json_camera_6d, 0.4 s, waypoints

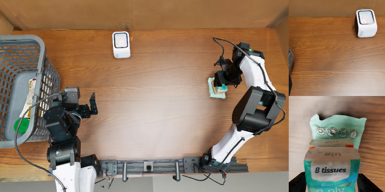R 382 -61 899, -1 34 94, 99 -9 5, 57. L -249 -3 700, -4 -71 70, 100 -3 3, 98. Camera 896, 2 -32 -95
{"right": {"position": [0.382, -0.061, 0.899], "rotation": [-0.104, -0.936, 0.337, 0.995, -0.093, 0.049], "gripper": 0.057}, "left": {"position": [-0.249, -0.003, 0.700], "rotation": [-0.001, -0.703, -0.712, 0.999, -0.031, 0.029], "gripper": 0.098}}

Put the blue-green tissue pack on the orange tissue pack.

{"right": {"position": [0.383, -0.080, 0.844], "rotation": [-0.104, -0.954, 0.282, 0.994, -0.095, 0.045], "gripper": 0.078}, "left": {"position": [-0.249, -0.003, 0.700], "rotation": [0.000, -0.702, -0.712, 0.999, -0.030, 0.029], "gripper": 0.099}}
